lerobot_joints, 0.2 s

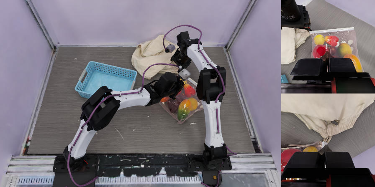R joints 9 141 128 -60 -1 -36, 520 -238 54, 30 7 -95, 70 -70 17, 0. L joints -56 125 90 8 -3 -1, 349 -190 104, 53 -71 -46, -80 -60 0, 0. Camera -181 16 943, 52 -1 -86, -1 -100 0
{"right_j1.pos": 9.3, "right_j2.pos": 140.8, "right_j3.pos": 127.7, "right_j4.pos": -59.6, "right_j5.pos": -0.6, "right_j6.pos": -36.4, "right_grip.pos": 0, "left_j1.pos": -55.7, "left_j2.pos": 125.3, "left_j3.pos": 89.6, "left_j4.pos": 8.3, "left_j5.pos": -2.5, "left_j6.pos": -0.8, "left_grip.pos": 0}

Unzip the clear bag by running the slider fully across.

{"right_j1.pos": 9.2, "right_j2.pos": 140.1, "right_j3.pos": 128.4, "right_j4.pos": -60.3, "right_j5.pos": -0.8, "right_j6.pos": -35.1, "right_grip.pos": 0, "left_j1.pos": -55.6, "left_j2.pos": 125.4, "left_j3.pos": 89.2, "left_j4.pos": 7.7, "left_j5.pos": -2.1, "left_j6.pos": -0.7, "left_grip.pos": 0}
